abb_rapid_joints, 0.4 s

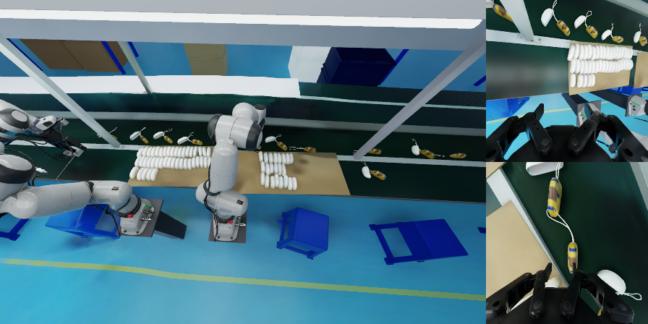R joints -17 23 0 -120 1 141 -79, 552 -453 60, -2 3 -100, 87 -49 -4, 50. L joints 3 -28 46 -131 8 98 41, 250 579 305, 0 -31 -95, 0 -95 31, 90. Camera -237 -406 1084, 51 3 -86, 6 -100 0
T_ROB_R: MoveAbsJ [-17.4,22.8,0.4,-119.9,1.1,140.7,-78.6], vmax, fine, tool0;
T_ROB_R: g_MoveTo 50.1;
T_ROB_L: MoveAbsJ [2.8,-28.1,46.3,-131.0,7.8,97.7,40.8], vmax, fine, tool0;
T_ROB_L: g_MoveTo 89.6;

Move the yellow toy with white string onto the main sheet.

T_ROB_R: MoveAbsJ [-17.1,24.2,0.1,-117.7,-1.3,141.4,-78.6], vmax, fine, tool0;
T_ROB_R: g_MoveTo 50.6;
